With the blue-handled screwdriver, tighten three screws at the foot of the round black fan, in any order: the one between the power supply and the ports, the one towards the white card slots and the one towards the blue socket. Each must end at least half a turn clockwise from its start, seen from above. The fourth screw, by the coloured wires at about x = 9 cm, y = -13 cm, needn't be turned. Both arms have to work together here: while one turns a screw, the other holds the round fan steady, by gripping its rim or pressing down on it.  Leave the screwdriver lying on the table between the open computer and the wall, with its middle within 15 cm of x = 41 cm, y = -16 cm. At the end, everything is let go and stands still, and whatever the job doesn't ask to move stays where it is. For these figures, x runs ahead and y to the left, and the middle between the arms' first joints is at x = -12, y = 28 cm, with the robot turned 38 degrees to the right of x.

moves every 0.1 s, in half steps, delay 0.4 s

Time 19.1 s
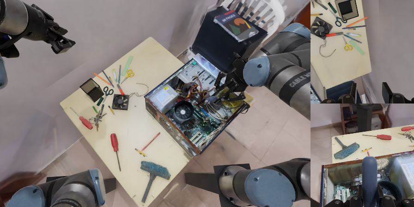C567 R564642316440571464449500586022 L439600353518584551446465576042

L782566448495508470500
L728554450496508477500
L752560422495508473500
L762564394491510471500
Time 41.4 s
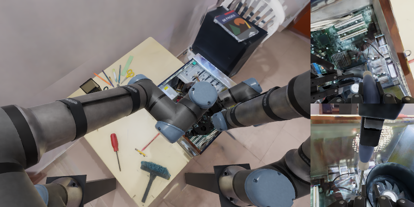C567 R550692314426563478459483589013 L542676308505599509407508465023

hold
hold
hold
hold
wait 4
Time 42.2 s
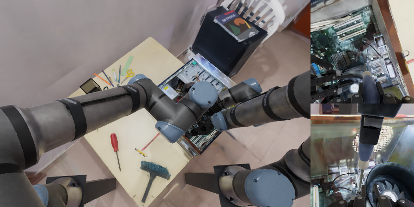C567 R550692314426563478459483589013 L542675307505599509407508465023

hold
hold
hold
L497502497
L497502497
L496502498
L496502498
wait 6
L500502500
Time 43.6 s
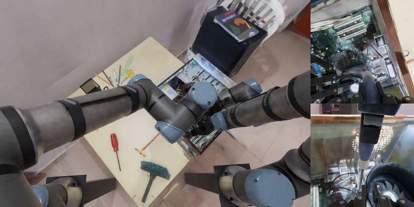C567 R550692314426563478459483589013 L542675307505599509407508465023

L500502500
L499504498
L499504498
L499506498
L499508498
L500508500
L500508500
L500508500
L500506500
L499506498
L499506498
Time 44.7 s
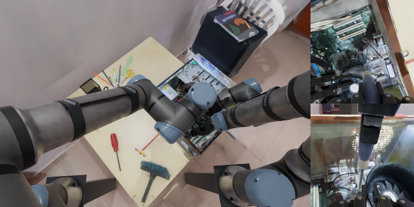C567 R550692314426563478459483589013 L541676307505599509407508465023

L499506498
L499506498
L499504498
L499504498
L500504497
L500504497
L500504497
L500504497
L500506497
L499508496
L499508496
L499508496500516503490
L499508496501532504490
L500508497504574507490
L499508498505608512490
L499506498507638515490
L499506498507656515490
L499506498507666518490
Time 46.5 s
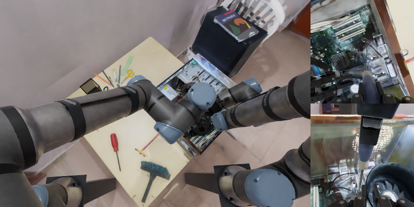C567 R550692314426563478459483589013 L541676307506599510405508470023

L502506499507670518490
L502506499507672518490
L502506499507672518490
L502506499507674518490
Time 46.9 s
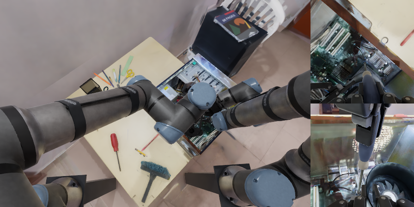C567 R550692314426563478459483589013 L541676307506599510402503521023

L503506497508674519490
L503506497508676519490
L503506497508676519490
L502506496508678519490
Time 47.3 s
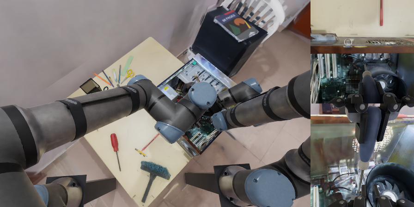C567 R550692314426563478459483589013 L542676308505599510439496579023

L502506496508678519490
L502508496508680519490
L502508496510680521490
L502508493510680521490
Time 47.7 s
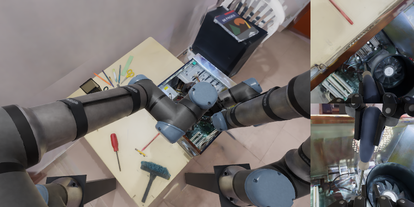C567 R550692314426563478459483589013 L542676308505599510506490599023

L502508493510682521490
L500508494511682519490
L499508493511684519490
L499508493511684519490
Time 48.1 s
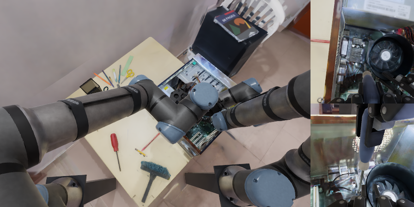C567 R550692314426563478459483589013 L542676308505599510570489571023

L496508493511684519490
L498506494509644516490
L498506494505604512490
L498506494502566509490
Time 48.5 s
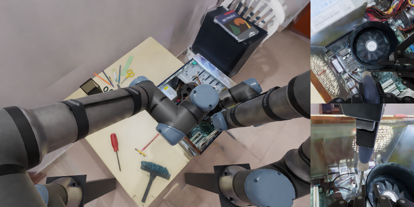C567 R550692314426563478459483589013 L543676308505599512600494507023

L498506494501536504490
L499506496500516503490
L497506497500508503490
L497506497
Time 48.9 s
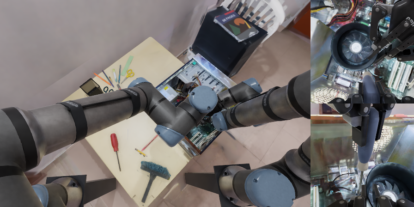C567 R550692314426563478459483589013 L543676307506599512586501449023

L497506497
L497506497
L497506497
L499506496
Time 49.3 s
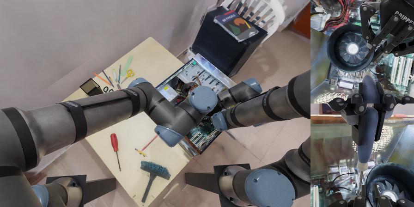C567 R550692314426563478459483589013 L542676307506599512580502440023

L499506496
L499506496
L499504498498498501490
L497496500497490500490
L494486502497480500490
L491470505494466500490
L488452510493452498490
L486432515495440497490
L484414519493428495490
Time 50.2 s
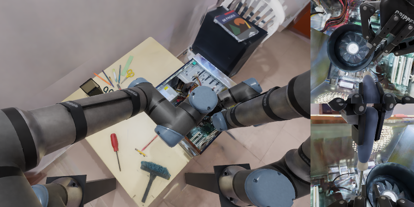C567 R550692314426563478459483589013 L542676307506599512580503441023

L478410514492418497490
L472402513492412497490
L469394510492406497490
L465390509493404498490
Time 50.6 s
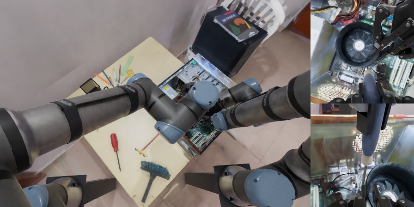C567 R550692314426563478459483589013 L540672308504599510590501456023

L463388506493402498490
L460390503494404500490
L460392500494408500490
L461398497494414500490
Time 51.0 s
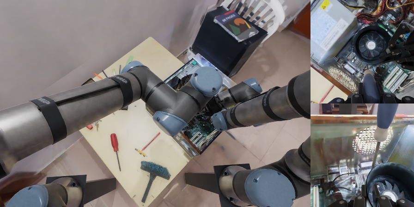C567 R550692314426563478459483589013 L537661309502600507600499490023

L464408494496422501490
L468420493496432501490
L474434494496444501490
L480450496497460500490
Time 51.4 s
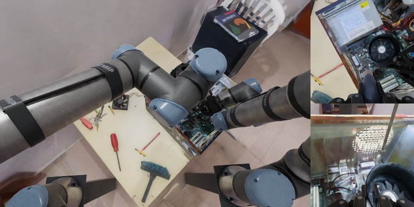C567 R550692314426563478459483589013 L532648310499600505595499530023

L487466498500474500490
L493480498500484500490
L497488500500492500490
L500492500
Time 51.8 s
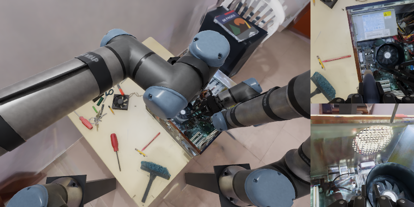C567 R550692314426563478459483589013 L528638309497600502583501556023

L501494502
L501496502
hold
hold
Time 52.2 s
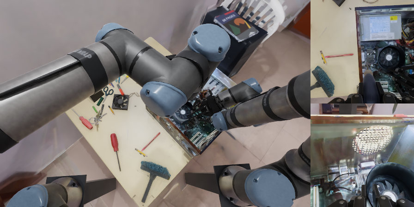C567 R550692314426563478459483589013 L527636309497600501578501563023

hold
hold
hold
L501504502500498500490
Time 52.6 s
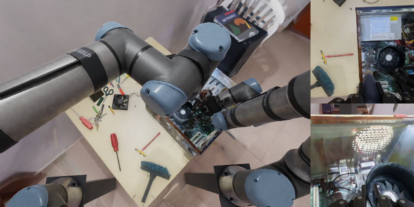C567 R550692314426563478459483589013 L527635309497600501577501563023

L502512506500490497490
L505524512500478497490
L507542520499462496490
L508560528498448494490
L507574536498434491490
L507586542497422490490
L506596544495412488490
L506604547494404487490
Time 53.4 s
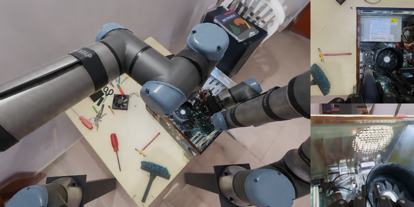C567 R550692314426563478459483589013 L527637310498600502572500570023

L503608547492400488490
L501608547491398487490
L498608544490398488490
L495604541490402488490
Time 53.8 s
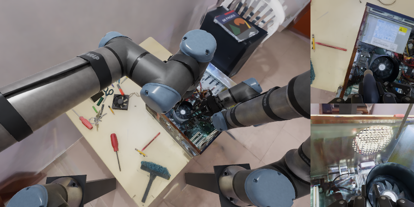C567 R550692314426563478459483589013 L528646315502600501547498588023

L493596535488406489490
L492588531489416491490
L492576525489426491490
L493562519491440492490
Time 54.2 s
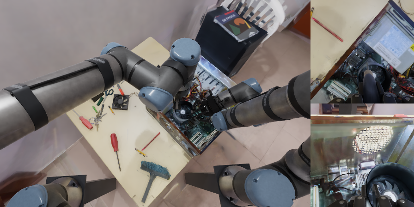C567 R550692314426563478459483589013 L529658321508600500507499600023

L493548514493456495490
L495532507495472497490
L497520503496484498490
L497514500497492500490
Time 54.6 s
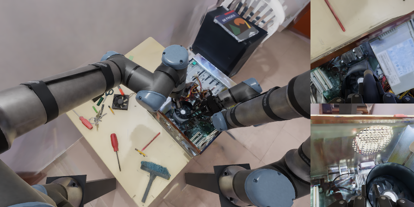C567 R550692314426563478459483589013 L528669325512599500471504596023

L499508498
L499508498
L499506498
L499504498
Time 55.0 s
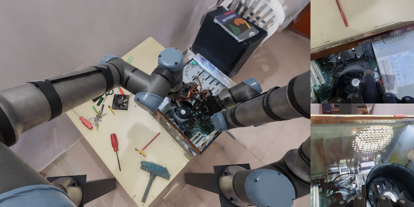C567 R550692314426563478459483589013 L528672327514599499458507590023

hold
hold
hold
hold
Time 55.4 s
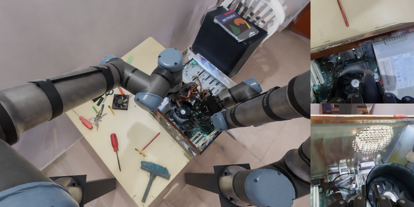C567 R550692314426563478459483589013 L527673327514599499457507590023

L500500500
L502502499
L500504497
L500506497
L500506497
L500506497
L502504499
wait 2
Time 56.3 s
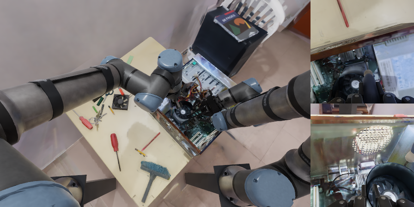C567 R550692314426563478459483589013 L527674326514599499457507590023

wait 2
L499502498
hold
L499504498
L499504498
L499506498
L500506500
L500506500
L500506500
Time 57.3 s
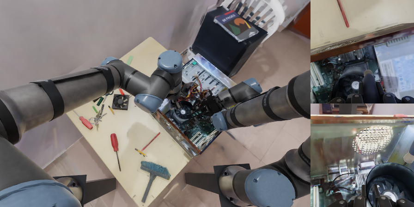C567 R550692314426563478459483589013 L527675326514599499457507590023

L499506498
L499506498
L499504498
L499504498
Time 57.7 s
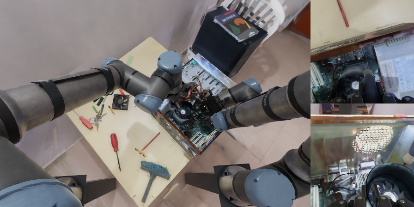C567 R550692314426563478459483589013 L527675326514599499457507590023

L499504498
L499504498
L499502498
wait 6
L497504497
L496504495
L496504495
L496504495503516500490
L496504495503532500490
L496504495508574501490
L496504495511610501490
L496504495514640501490
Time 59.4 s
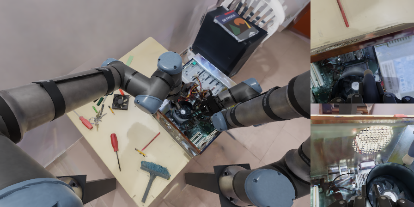C567 R550692314426563478459483589013 L527676326514599499457507590023

L496504495517660501490
L496504495520670502490
L495504497520674502490
L496504498521678500490
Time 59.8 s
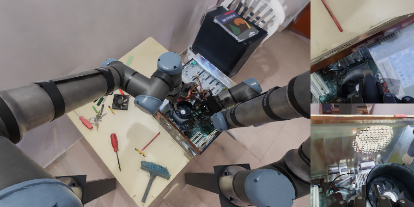C567 R550692314426563478459483589013 L527676326514599499481504598023

L496504498521680500490
L496504498521682500490
L497504500521684500490
L497504500521686500490
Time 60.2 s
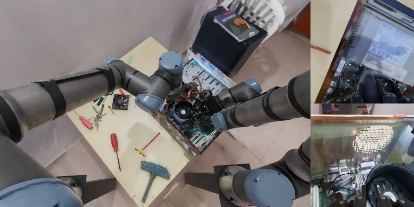C567 R550692314426563478459483589013 L527676325512599497547497588023

L497504500523688499490
L496504501523690499490
L497504503521694497490
L496504501521696497490
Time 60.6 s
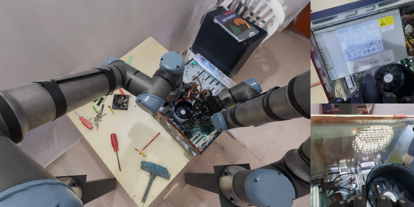C567 R550692314426563478459483589013 L526676325511599498593491536023

L496502501521698497490
L498502501521700497490
L498502501521704497490
L498502501521706497490
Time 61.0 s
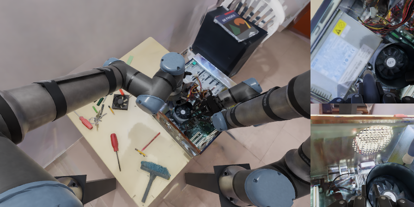C567 R550692314426563478459483589013 L526676325510599499594490467023

L501502502523708496490
L501502502523712496490
L501502502523714496490
L501502502519674497490
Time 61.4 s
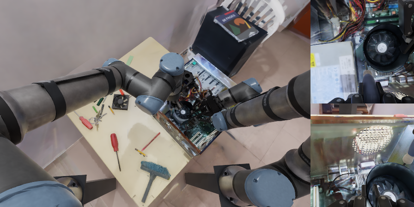C567 R550692314426563478459483589013 L526676326511599500550494413023

L501502502514634498490
L501502502509594498490
L501502502504556499490
L500502500502530499490
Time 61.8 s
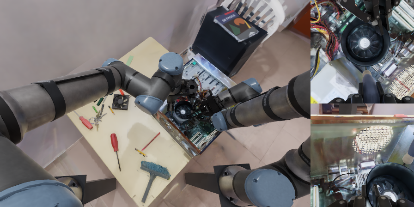C567 R550692314426563478459483589013 L526676326511599499482501402023

L500502500500514500490
L500502500500506500490
hold
hold
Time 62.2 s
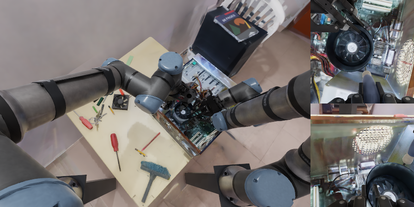C567 R550692314426563478459483589013 L526676326512599499441506419023

hold
R500500500500500500516 L498500501
R500500500500500500516 L498496501
R501502502510500487516 L498492501
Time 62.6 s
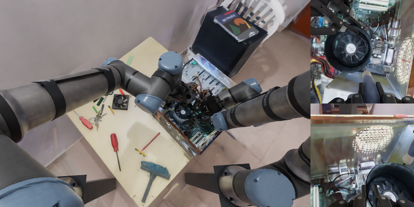C567 R550692314426563478459483589013 L526676326512599499438506422023

R503502500519500473516 L497488500
R503502500528500463508 L497482500
R504502502533500456500 L497476503
R503502503536500453500 L497464505
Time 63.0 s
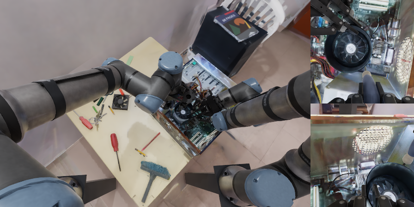C567 R550692314426564478459483589017 L526676326512599499438506422023

R504500505536500453500 L497456505
R503500503530502461500 L497460505
R503498503527502467500 L497456505
R503498503524502469500 L497454505
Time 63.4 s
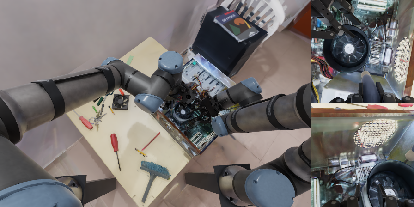C567 R551693314436575484456481587029 L526676325511599498438505422023

R501498502522500471500 L495450504
R501498502520500475500 L495454504504500499490
R501500502519500476500 L495452504
R503500500519500476500 L494452505
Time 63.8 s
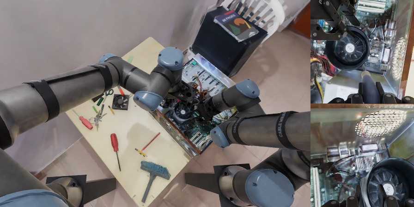C567 R551693315450587495452477585030 L525671325511599498438505422023

R503500500519500476500 L494448505
R503500500519500476500 L494446505
R502500499514500480500 L497456505
R502500499514500480500 L497456505
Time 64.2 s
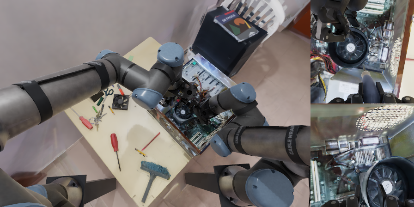C567 R551693315460592503450476583030 L525666325511599498438506422023

R502500499514500480500 L497456505
R502500499516500479500 L494454505
R502500499516500479500 L494452505
R502500499513500481500 L494456505
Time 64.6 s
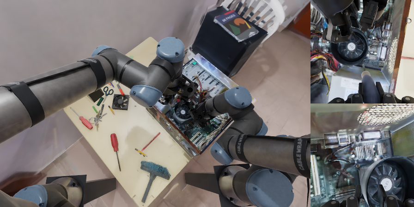C567 R551693315470595510447475581030 L524661325511599499438506422023

R503500500513500481500 L497458505
R503500500513500481500 L497460505
R503500500514500483500 L497464505
R502500499513500484500 L497466505
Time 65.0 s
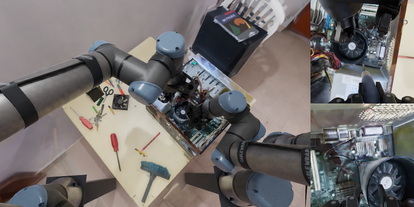C567 R552693315478596516445474579030 L523657325511599499438506422023

R502500499513500484500 L497468505
R502500499511500485500 L497470505
R502500499510500487500 L498472504
R502500499510500487500 L498474504
